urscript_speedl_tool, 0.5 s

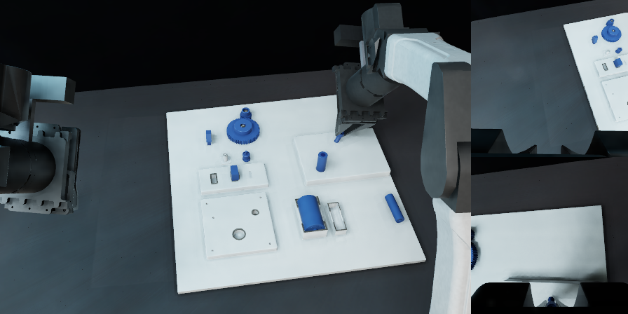R 178 661 623, -22 86 45, 97 19 12, 10. L -232 530 378, 7 79 61, 99 0 -11, 30. Camera 708, -1 76 65, 100 2 0

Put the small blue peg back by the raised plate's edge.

speedl(in_tool([-0.009, -0.004, 0.012, -0.21, -0.03, -0.11]), a=5) # right
rq_move(255) # right
speedl(in_tool([0.000, 0.000, 0.000, 0.00, 0.00, 0.00]), a=5) # left
rq_move(153) # left
